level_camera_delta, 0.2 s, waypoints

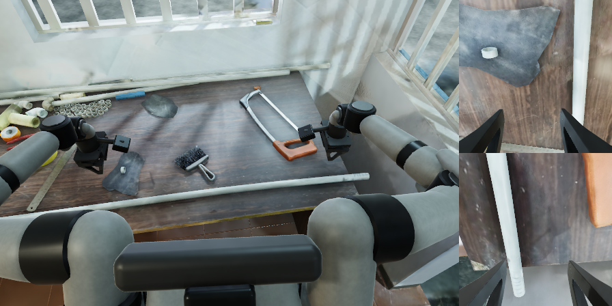R 304 727 595, 1 100 0, -4 0 100, 52. L -392 709 535, 0 100 0, 5 0 -100, 49. Camera 839, -1 78 63, 100 1 0

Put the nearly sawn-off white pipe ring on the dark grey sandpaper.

done
